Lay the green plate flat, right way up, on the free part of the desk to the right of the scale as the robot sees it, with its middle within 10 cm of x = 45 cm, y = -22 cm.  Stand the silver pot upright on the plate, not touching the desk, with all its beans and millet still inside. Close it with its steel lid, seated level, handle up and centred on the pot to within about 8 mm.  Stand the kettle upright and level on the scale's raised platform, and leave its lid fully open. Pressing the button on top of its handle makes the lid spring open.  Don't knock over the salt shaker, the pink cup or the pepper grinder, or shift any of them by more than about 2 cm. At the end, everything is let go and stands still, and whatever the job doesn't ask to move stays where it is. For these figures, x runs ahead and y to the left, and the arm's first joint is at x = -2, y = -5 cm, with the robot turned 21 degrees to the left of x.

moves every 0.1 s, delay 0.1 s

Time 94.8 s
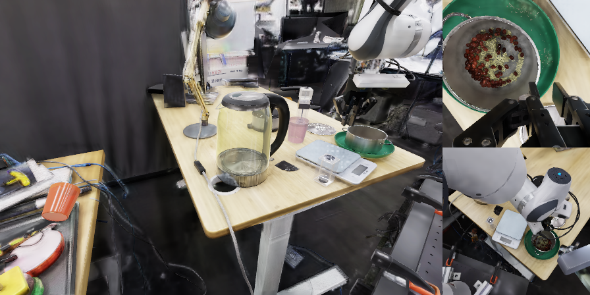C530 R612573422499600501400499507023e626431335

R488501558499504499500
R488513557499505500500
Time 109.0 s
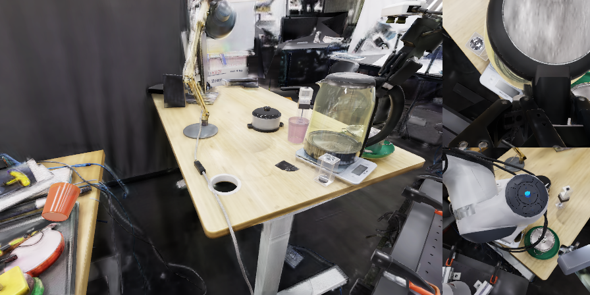C530 R604539387464592512532500595035e640421277

R498505504
R500502503
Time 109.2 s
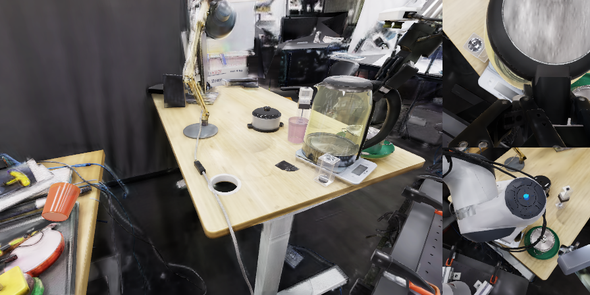C530 R603540387463592512532500595035e640421278

R500502502
R501502502
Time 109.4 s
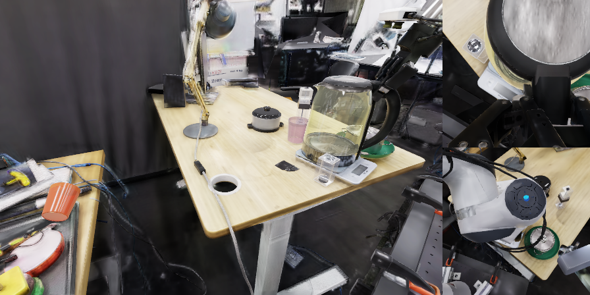C530 R603540388463592513532500595035e640421279

R501502502
R501502502
R501502502
R501502502
R501502502
R501501502500501500515
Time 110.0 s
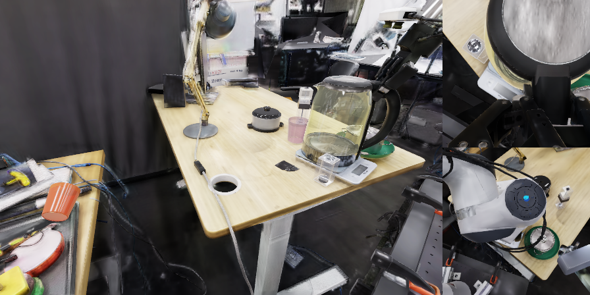C530 R603540388463592513532500595035e640421279

R501500502500501500515
R506487500500501500515
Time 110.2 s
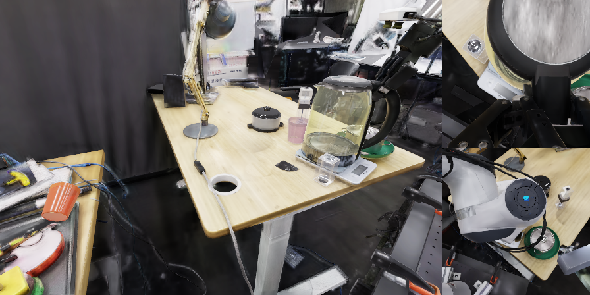C530 R603540388463592513532500595035e640421278

R512474498500500500515
R516463495500500500507
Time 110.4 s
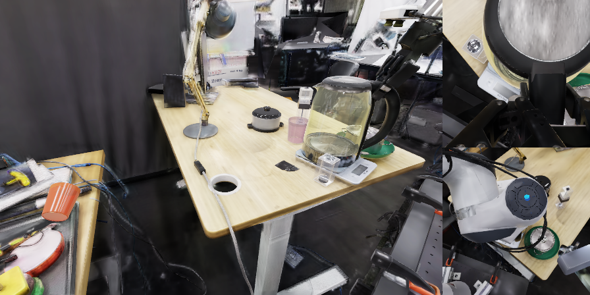C530 R604537388463592513533500595046e640421276

R516464493
R509481497
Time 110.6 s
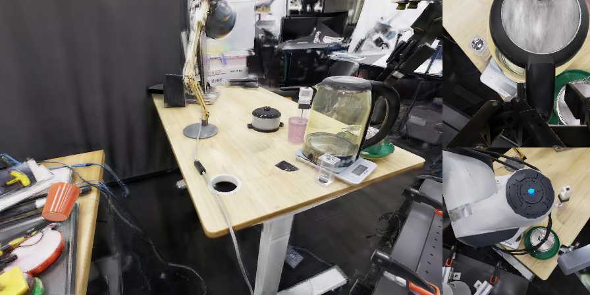C530 R607529386462592513533500595050e641423269

R504495499
R501503501
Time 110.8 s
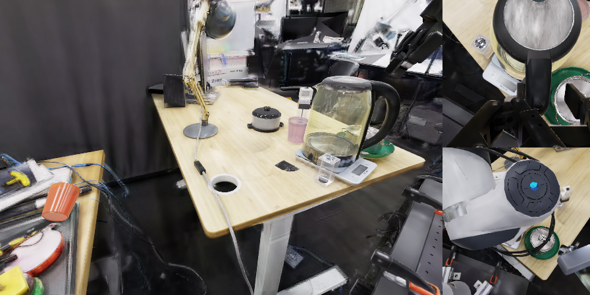C530 R609526386462592513533500595050e641424266

hold
hold
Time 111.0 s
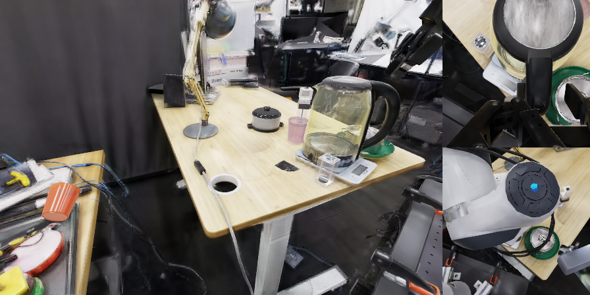C530 R609527386463592513533500595050e641424266

hold
hold
R511503496499500496460
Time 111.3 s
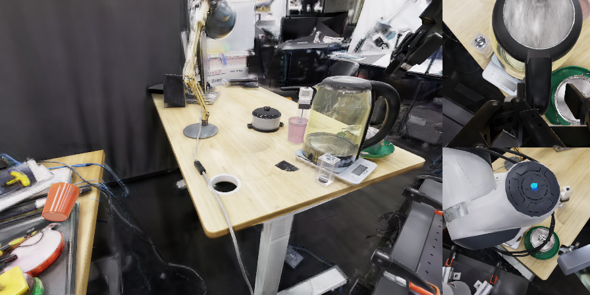C530 R609526386463592513533500595050e641424266

R522506491498499493460
R518513491498500493460
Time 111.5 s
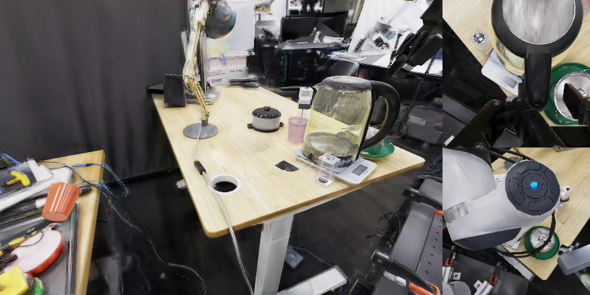C530 R612527385466593512532500595042e640424266

R507518495499500496463
R498519499499500498472
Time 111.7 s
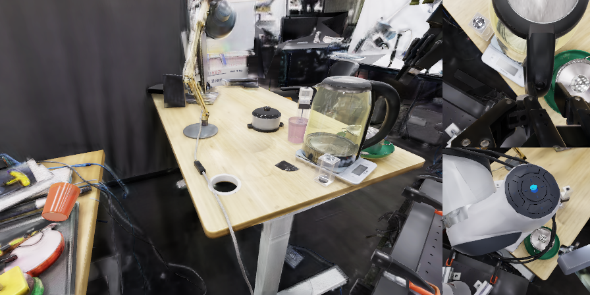C530 R615530383470595510532500595023e639424266

R498514502500500500482
R497507502500500501491
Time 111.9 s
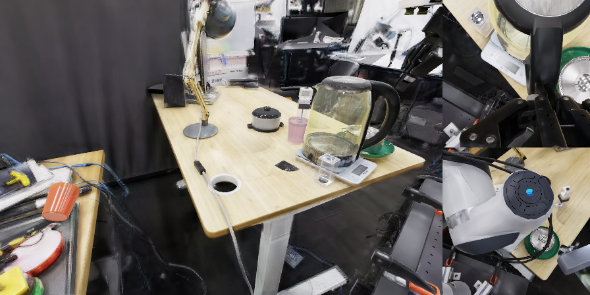C530 R615534383471595510532500595004e639423268

R496507500
R497506499
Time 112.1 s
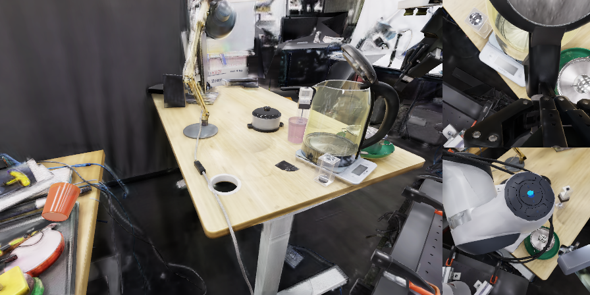C530 R615534384471595511532499595000e639423268

R498505499
R504490496
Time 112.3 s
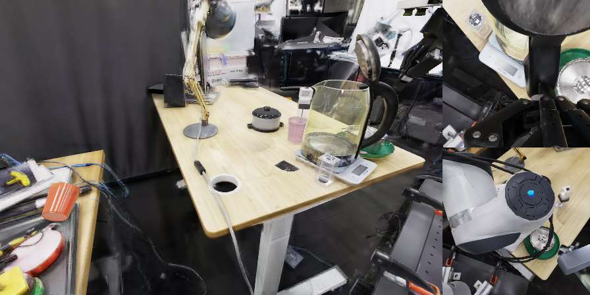C530 R614534384471595511532499595000e639423269

R509474495
R508476496
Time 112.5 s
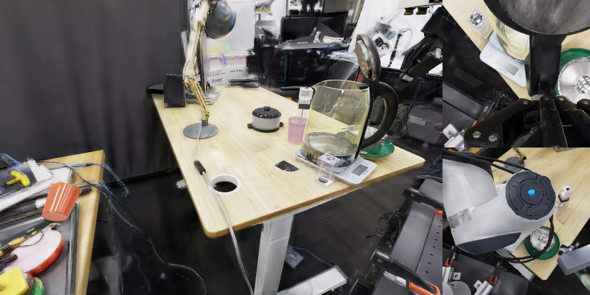C530 R615532384471595510532500595000e639424267

R503491497
R499506499
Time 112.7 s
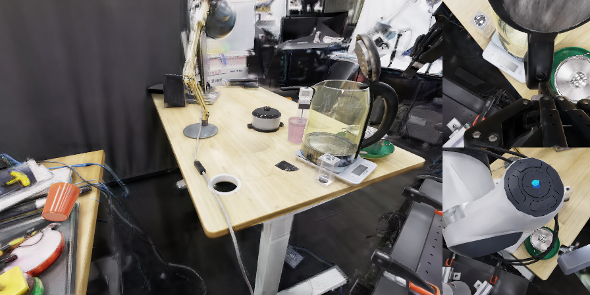C530 R617526383470595510532500595000e639425263

R500502501
hold
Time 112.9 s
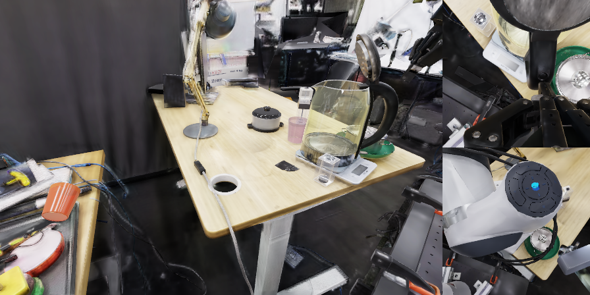C530 R617528383470595510532500595000e639425264

hold
hold
R511484496500500500540
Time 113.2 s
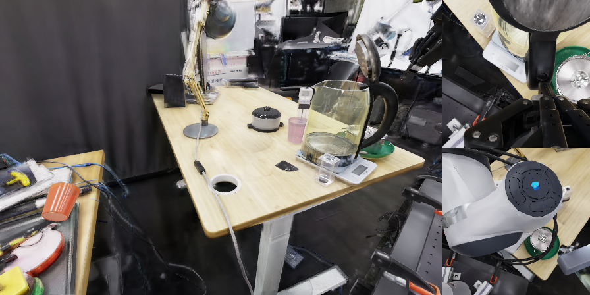C530 R616527383470595510532500595000e639425263

R522468492500500500540
R528460490500500500540
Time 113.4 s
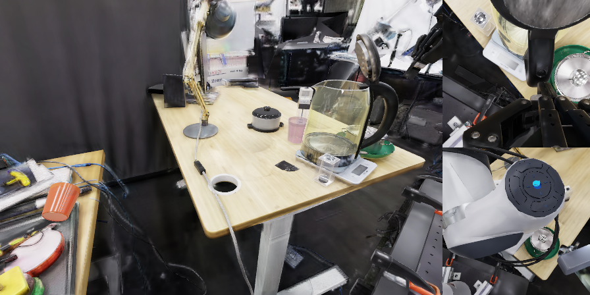C530 R619524382471595510532500595007e639426261

R525466490500499500540
R513485496500499499540
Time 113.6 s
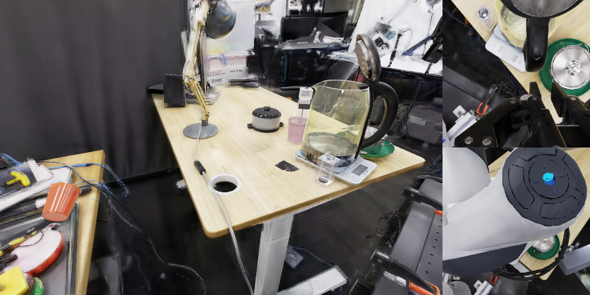C530 R625515380471595510532500595025e638429255

R504496499500500500532
R499503500500500500523
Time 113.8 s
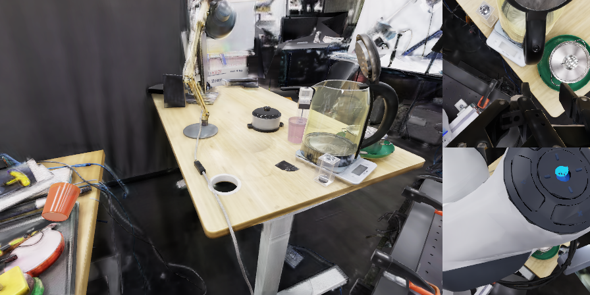C530 R627512379471595510532500595047e638430254

R500501501500500500514
R500500501500500500505
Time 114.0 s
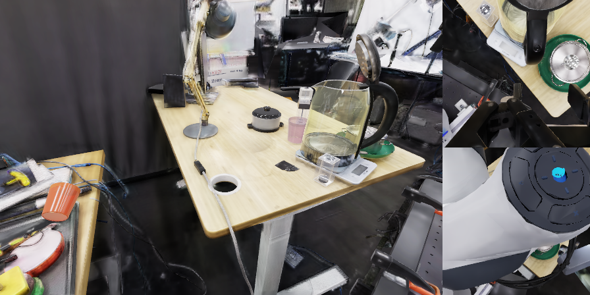C530 R627512379471595510532500595059e638430254

hold
hold
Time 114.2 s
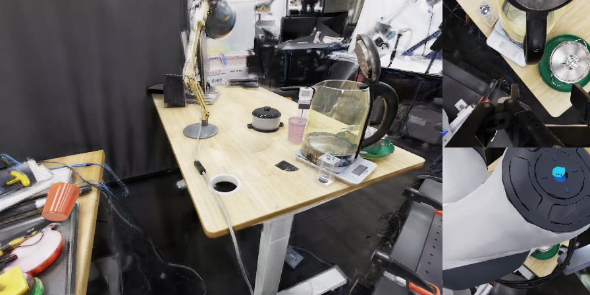C530 R627512379471595510532499595062e638430254

hold
hold
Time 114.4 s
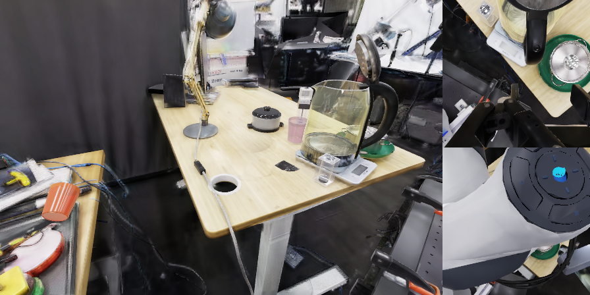C530 R627512379471595510532500595062e638430254

hold
hold
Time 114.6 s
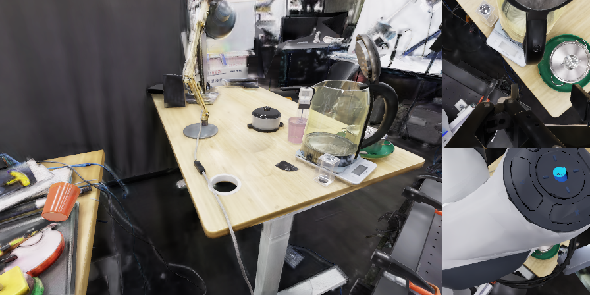C530 R627512379471595510532500595062e638429254

hold
hold
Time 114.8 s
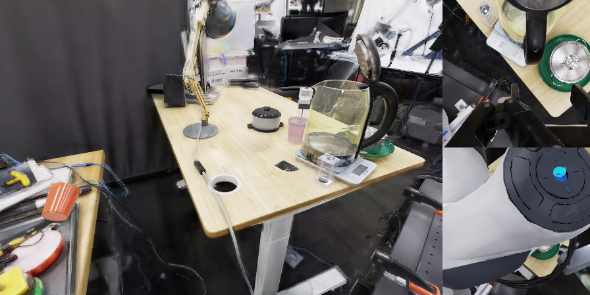C530 R627512379471595510532500595062e638429254

hold
hold
